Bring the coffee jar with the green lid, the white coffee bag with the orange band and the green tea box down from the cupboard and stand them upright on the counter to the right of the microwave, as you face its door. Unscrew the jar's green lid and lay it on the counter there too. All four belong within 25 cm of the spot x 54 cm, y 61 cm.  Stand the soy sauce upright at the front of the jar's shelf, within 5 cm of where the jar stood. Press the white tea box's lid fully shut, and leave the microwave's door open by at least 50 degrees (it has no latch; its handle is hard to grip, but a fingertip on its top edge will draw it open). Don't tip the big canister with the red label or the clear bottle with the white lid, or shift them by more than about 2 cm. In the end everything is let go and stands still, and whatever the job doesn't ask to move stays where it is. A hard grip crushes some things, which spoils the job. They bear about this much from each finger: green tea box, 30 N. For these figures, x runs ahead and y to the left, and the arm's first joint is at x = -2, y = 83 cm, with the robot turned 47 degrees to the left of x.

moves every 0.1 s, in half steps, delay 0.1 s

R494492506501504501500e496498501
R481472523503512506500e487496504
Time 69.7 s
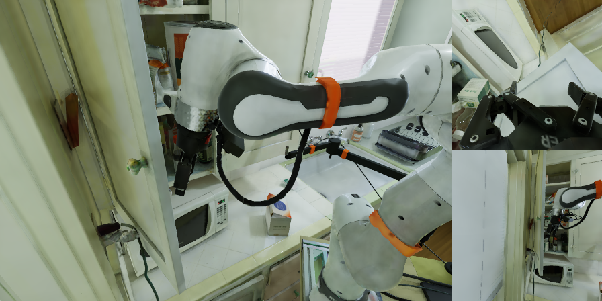C531 R477593362475596509495508400084e612546346

R461442549509526511500e472492509
R436406580513542518500e452486515
R416374607516554527500e434482519
R402350625518564534500e417480525
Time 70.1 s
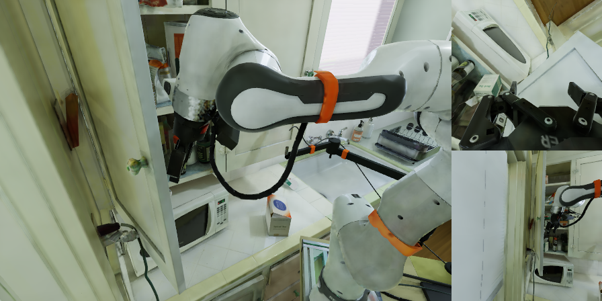C531 R473585370470594516482511402084e610545347

R398336637518570539500e404480527
R399328642516574544500e397482529
R406328637515572545500e394486529
R416336627514568546500e397490526
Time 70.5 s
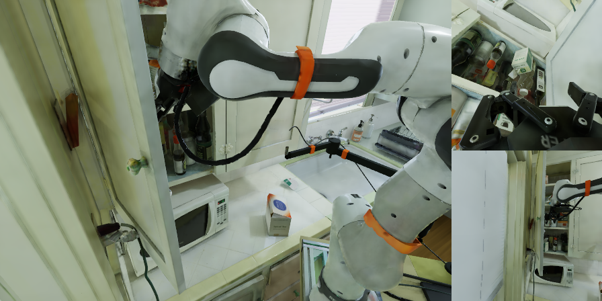C531 R462562390461584538447513416084e601543350

R428352612513560544500e406494523
R442378589511550538500e418496518
R457412562508534527500e437498514
R469446534503520517500e455500509
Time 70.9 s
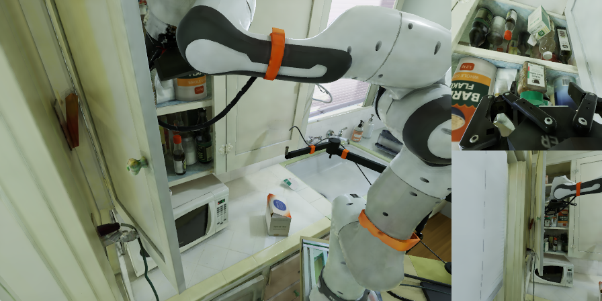C531 R454542407458573555423504436084e591542353

R479468516503510508500
R486480509501506504500
R490486504
R493488504
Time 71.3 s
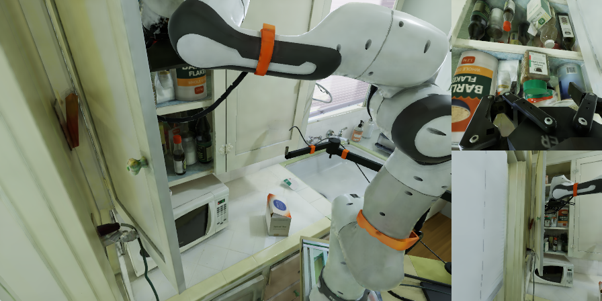C531 R451538410458570557419500441084e587542353

R493490504
R494492503
R497496503
hold
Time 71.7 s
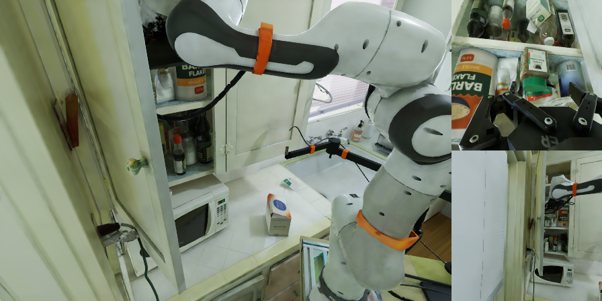C531 R450537410458569558419500441084e586542354

hold
hold
hold
hold
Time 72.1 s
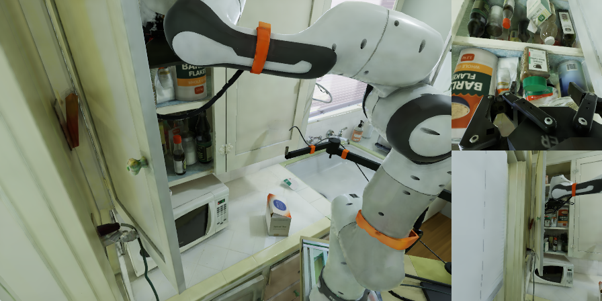C531 R450536410458570559419500442084e585542354

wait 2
R489512514499502499500
R475522532496502496500
R453536557491504494500
R433548577489506495500
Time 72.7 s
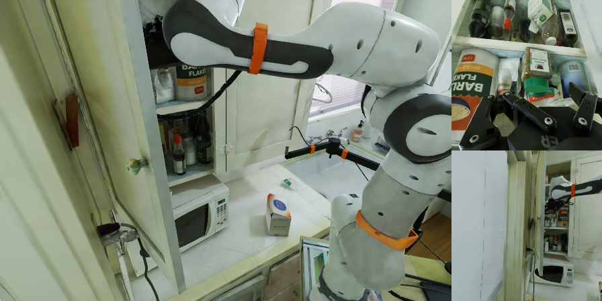C531 R450538413460570559418501443084e583542354

R426546582489502495500
R425538580493498496500
R436520569
R447506557499494501500
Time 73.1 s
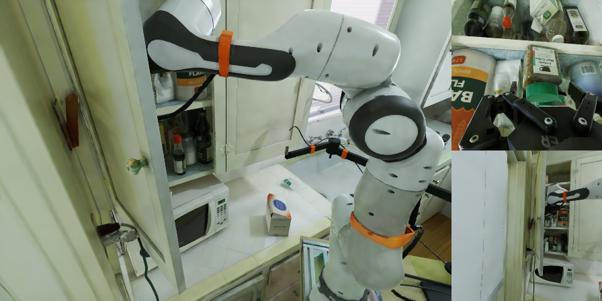C531 R442546424465574557415501447084e573544357

R460498545497494503500
R467494540499494504500
R475492529499494504500
R481492520499492504500
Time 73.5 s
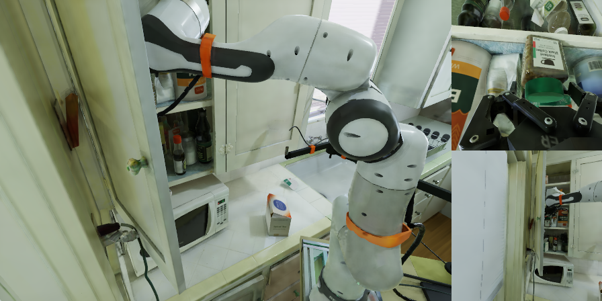C531 R437547430466574557415502447084e566546359

R485494513497492503500
R487494510497492503500
R489496509497494503500
R490498510499494501500
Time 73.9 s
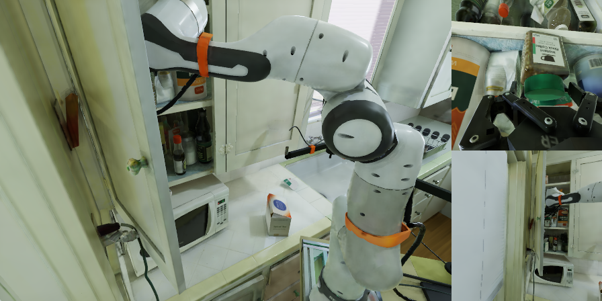C531 R436547431465574557415501447084e564546359

R492498509499494501460
R493500504500496503460
R496500501499498501460
R497500497500498500460
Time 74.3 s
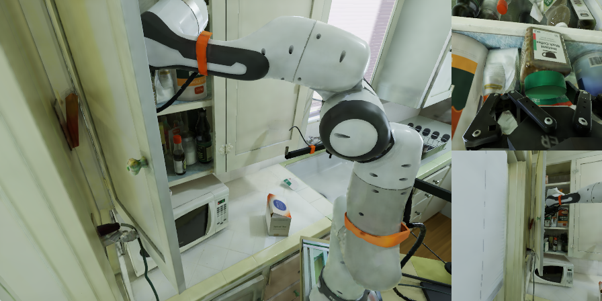C531 R435546432463574556417500445070e564546360

R501502496500500500460
R500502497500500500460
R501502499500500500460
hold
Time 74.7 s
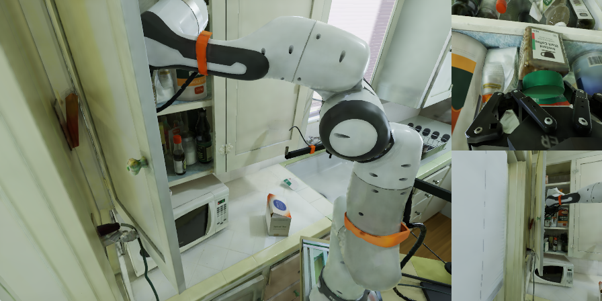C531 R435546432463574556417500444066e564546360

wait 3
R507490490
R512478481
R535476456
R557474433500504500490
R589480408500506500490
R614488393500508500490
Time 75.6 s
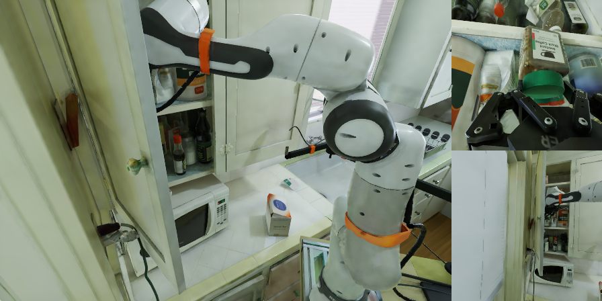C531 R436545427462575555418500443066e567546358

R628512402501512499490
R636534417503514500490
R634570451503520500490
R631596477503522500490
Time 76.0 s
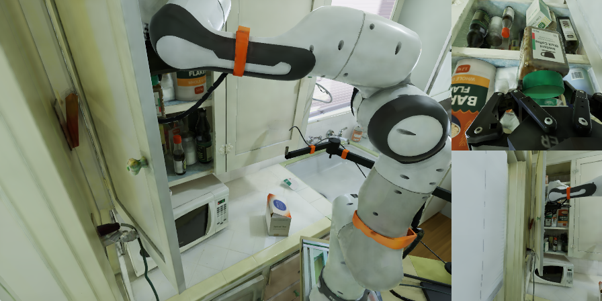C531 R449545412465575556416500446066e581543354

R630628503503526500490
R628646521504528504490
R626656530506530506490
R628660532506530506490
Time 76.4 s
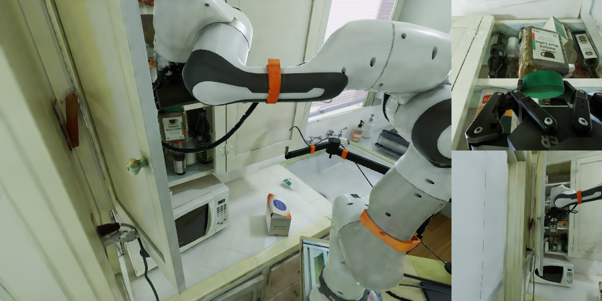C531 R464564412474576559409502458066e596543352

R628658532506530506490
R626654530506528508490
R625652529506528508490
R625650529506528508490
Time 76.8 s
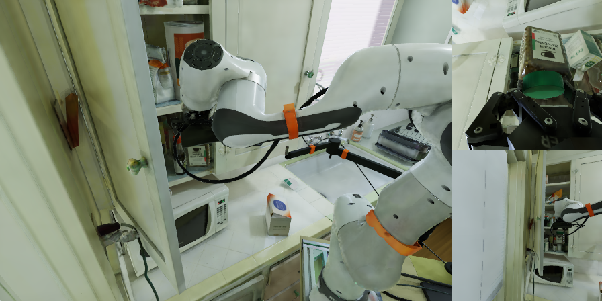C531 R480590417485576563404503473066e608545349

R622650529506528508490
R619648529506528508490
R614642529506526508490
R609638528506526508490
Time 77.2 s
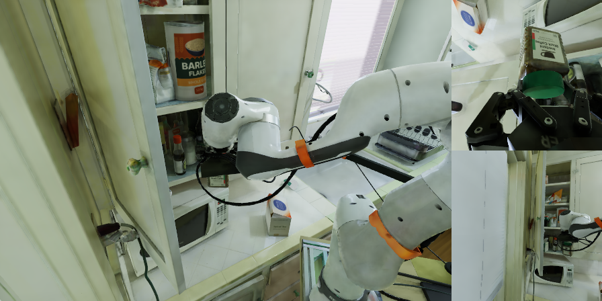C531 R497615421495576565401503488066e614547345

R594616524506522508490
R581598520506518508490
R558566515506514508490
R544542512504510507490
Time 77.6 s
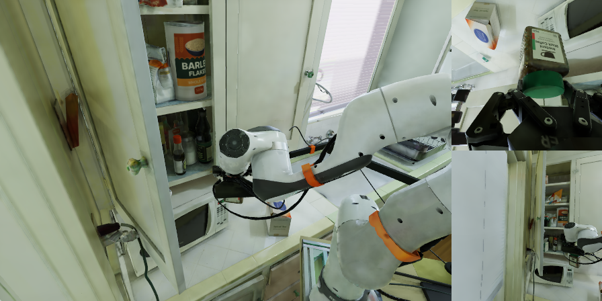C531 R510635425503576566400503500066e615547342

R526516508504506507490
R513498507504502507490
R504490507504500507490
R503486506504500507490
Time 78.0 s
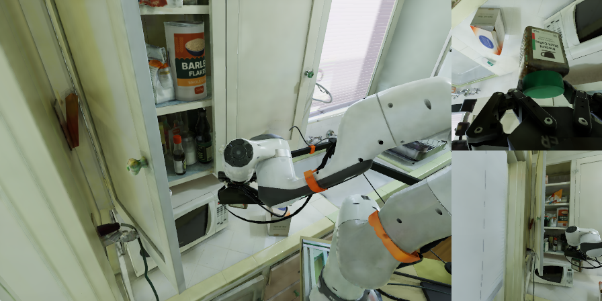C531 R514640425505576565400503504066e615547342

R504486507504500507490
R504486507504500507490
R504488504504498507490
R503492500
